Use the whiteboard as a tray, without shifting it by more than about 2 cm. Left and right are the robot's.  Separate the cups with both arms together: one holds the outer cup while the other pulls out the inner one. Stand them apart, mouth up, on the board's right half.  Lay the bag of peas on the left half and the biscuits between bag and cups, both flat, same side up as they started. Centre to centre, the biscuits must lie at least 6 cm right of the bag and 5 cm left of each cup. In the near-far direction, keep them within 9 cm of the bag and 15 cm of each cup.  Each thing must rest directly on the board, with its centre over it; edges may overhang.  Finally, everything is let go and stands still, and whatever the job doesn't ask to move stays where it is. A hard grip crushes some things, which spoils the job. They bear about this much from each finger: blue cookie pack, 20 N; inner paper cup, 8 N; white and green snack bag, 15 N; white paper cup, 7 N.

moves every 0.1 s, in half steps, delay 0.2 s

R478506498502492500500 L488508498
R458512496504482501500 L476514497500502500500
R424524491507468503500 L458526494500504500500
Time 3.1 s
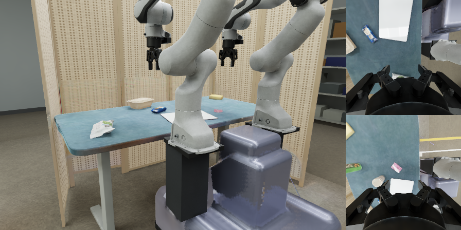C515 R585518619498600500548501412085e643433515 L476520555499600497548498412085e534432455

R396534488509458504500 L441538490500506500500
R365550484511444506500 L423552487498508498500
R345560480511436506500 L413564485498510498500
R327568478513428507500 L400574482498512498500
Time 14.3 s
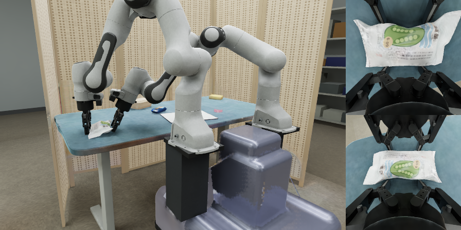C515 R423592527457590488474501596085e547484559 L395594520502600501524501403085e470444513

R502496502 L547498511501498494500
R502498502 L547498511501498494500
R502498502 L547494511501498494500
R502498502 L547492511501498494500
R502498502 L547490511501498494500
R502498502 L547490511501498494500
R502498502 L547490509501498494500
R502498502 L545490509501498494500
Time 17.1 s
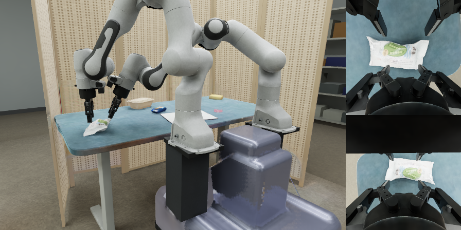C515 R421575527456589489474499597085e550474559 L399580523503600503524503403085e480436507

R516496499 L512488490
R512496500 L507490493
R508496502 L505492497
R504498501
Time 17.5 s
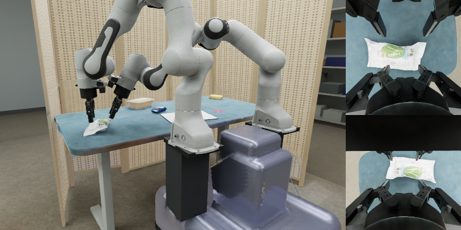C515 R423575527457590488474501597085e551473560 L401578522504600501525500403085e481435506

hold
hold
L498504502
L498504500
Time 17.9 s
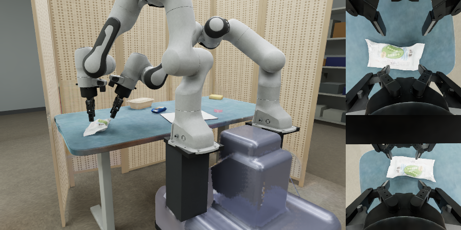C515 R423574527457590488474500596085e551473560 L402578521504600501525500403085e482435506

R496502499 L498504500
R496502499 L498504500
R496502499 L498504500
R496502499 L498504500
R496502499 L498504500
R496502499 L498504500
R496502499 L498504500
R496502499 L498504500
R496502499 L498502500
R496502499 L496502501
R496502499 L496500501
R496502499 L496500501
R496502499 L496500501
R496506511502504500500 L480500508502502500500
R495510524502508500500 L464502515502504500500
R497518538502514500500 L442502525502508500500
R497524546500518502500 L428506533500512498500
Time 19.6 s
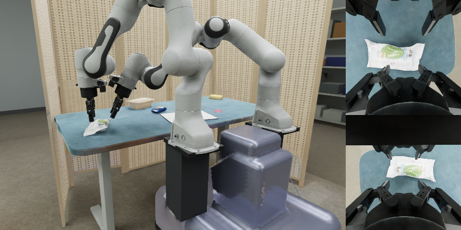C515 R423575528458590488474500597085e551473560 L400578522504600501525500403085e481435507

R495534538500516502500 L420510535500514498500
R491542525499514504500 L415514537503516496500
R490548510499510504500 L437534529503512496500
R486550499499506504500 L457552520503510496500
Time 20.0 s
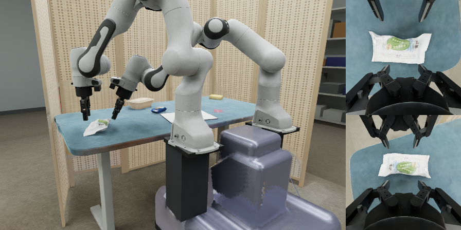C515 R424579534458590492481500598085e551474561 L391578526503600500520499402085e476439510

R485550495499504504500 L479566512503506496500
R482548497499504506500 L492572509503504496500
R482540500499504506500 L493564507
R483534503499504506500 L491554506506504501500
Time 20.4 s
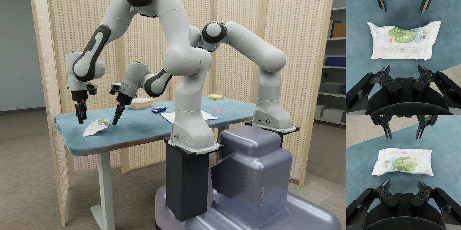C515 R424587534459591492482500598085e549479560 L388586528505600499518498402085e470444514

R483520503499502506500 L487534506506504503500
R485508503499502506500 L485516505506502503500
R487500502501502506500 L485504505506502503500
R490496500501502506500 L484498507506502503500
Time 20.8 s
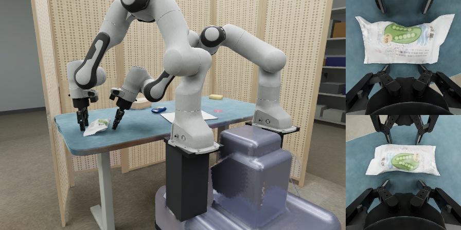C515 R423592534459591492482501598085e547482559 L388593528506600499517498402085e467448516

R490496500501502506500 L486498508506502503500
R492496500 L489498506506502503500
R493498503 L491500504506502503500
R496500501 L494500501
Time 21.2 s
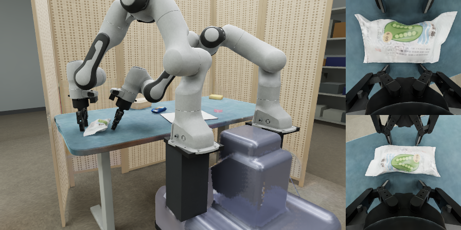C515 R422591534457590492482500598085e547483559 L387592529505600500517499401085e466448516

hold
hold
hold
hold
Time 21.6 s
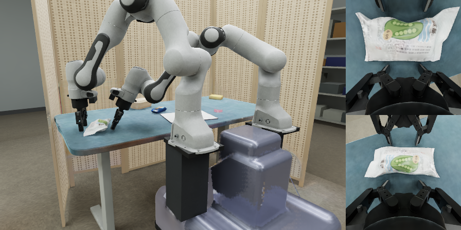C515 R421591534456590493483500599085e547483559 L386592528504600501516501401085e466448515

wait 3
R494500499 L508500502
R488500500 L514500503
R480500498 L522500504
R476502495 L530500504
R474504495 L536500503
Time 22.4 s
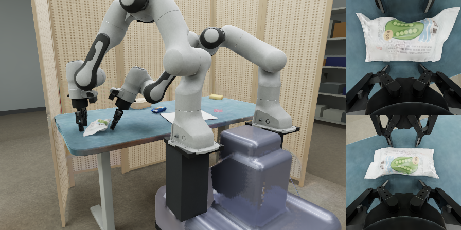C515 R419591534455589493484500599085e547485558 L387593529504600502516501401085e466448515

R475504493 L540496502
R475504493 L542492502
R475504493 L548490505
R481502494 L546492503
